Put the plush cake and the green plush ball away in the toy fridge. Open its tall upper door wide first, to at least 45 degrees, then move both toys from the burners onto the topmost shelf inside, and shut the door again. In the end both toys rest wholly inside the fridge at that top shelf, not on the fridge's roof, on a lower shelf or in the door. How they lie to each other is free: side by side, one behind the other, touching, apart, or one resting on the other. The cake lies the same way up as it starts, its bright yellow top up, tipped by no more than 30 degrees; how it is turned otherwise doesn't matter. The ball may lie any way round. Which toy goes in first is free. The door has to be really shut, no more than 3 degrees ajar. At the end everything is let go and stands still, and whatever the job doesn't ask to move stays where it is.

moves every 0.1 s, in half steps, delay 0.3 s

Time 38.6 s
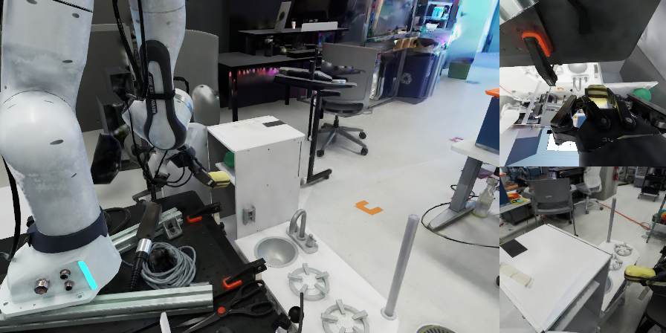C528 R472632471554580525456502590045e448478406

R546556657512478492490
R561556646509484491490
R569554634509490491490
R574554627508494490490
R579552622510496489490
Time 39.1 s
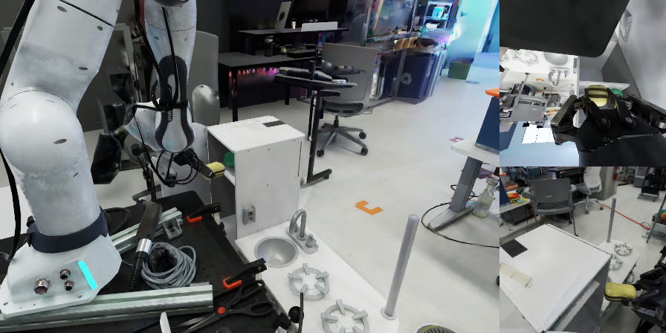C528 R471637495553574542438500579045e457489414

R578550616509498487490
R578548607509500487490
R571544591509502487490
R564540581508502488490
R553534566506502489490
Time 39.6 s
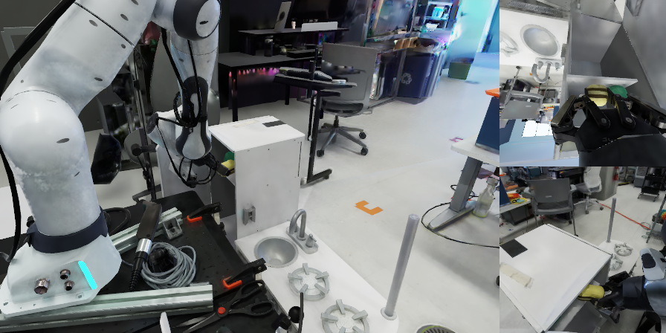C528 R482644510556570545438500579045e464500421

R547528558506502489490
R534520546505502491490
R527514538503500492490
R521508532504498494490
R520504528504498494490e511524504
